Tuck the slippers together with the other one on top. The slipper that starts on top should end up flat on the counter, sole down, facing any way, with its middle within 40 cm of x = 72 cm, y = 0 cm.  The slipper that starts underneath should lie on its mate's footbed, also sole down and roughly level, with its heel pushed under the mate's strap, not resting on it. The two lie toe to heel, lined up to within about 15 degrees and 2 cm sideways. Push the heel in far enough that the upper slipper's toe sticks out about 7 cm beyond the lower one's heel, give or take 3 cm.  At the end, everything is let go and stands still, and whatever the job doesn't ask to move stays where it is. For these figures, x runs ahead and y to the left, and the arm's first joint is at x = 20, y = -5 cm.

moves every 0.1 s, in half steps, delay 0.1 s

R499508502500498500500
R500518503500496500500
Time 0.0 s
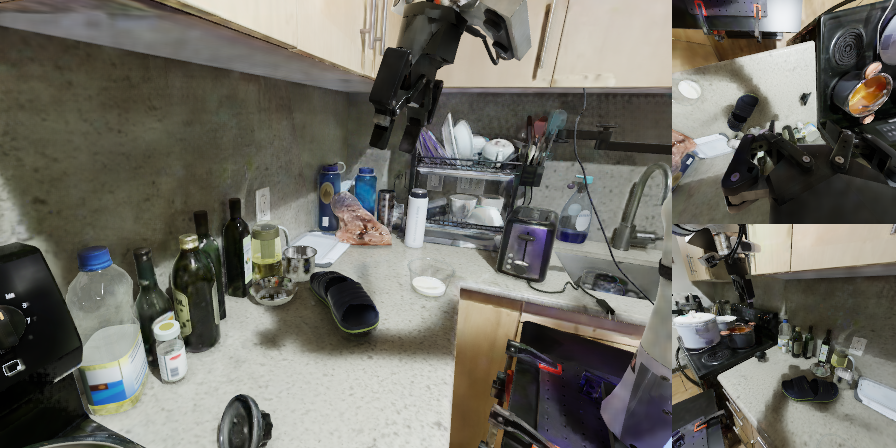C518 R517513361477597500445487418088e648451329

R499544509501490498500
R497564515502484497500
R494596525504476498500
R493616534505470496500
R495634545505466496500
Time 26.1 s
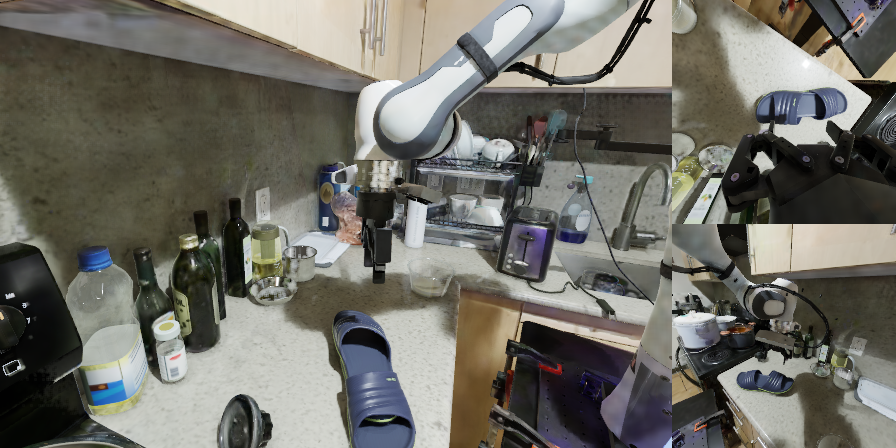C518 R520575393501599486508486401088e609449352

hold
hold
hold
hold
hold
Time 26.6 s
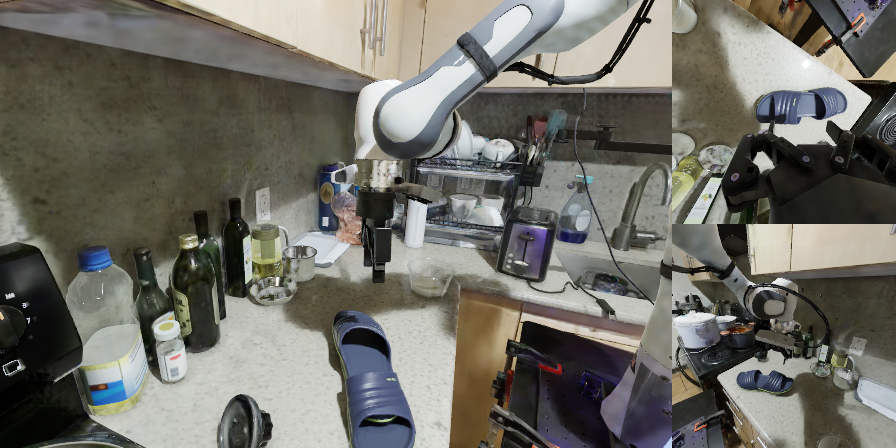C518 R519575393501599486508486401088e609449352

done
